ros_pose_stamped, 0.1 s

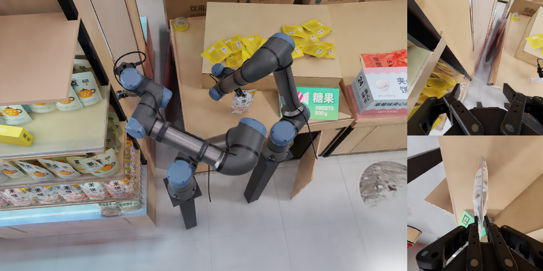R 454 -312 857, -20 -53 -83, 98 -12 -15, 15. L 366 341 1340, 47 1 -88, 4 -100 0, 87. Camera -491 361 2463, 42 -18 -89, -39 -92 0
right_pose: {position: {x: 0.4543, y: -0.3121, z: 0.8567}, orientation: {x: 0.702, y: 0.648, z: -0.263, w: 0.133}}
right_gripper: {position: 0.0151}
left_pose: {position: {x: 0.3661, y: 0.3410, z: 1.3402}, orientation: {x: -0.971, y: -0.018, z: -0.240, w: 0.002}}
left_gripper: {position: 0.0874}

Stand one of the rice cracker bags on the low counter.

right_pose: {position: {x: 0.4530, y: -0.2789, z: 0.8422}, orientation: {x: 0.717, y: 0.614, z: -0.294, w: 0.149}}
right_gripper: {position: 0.0147}
left_gripper: {position: 0.0875}
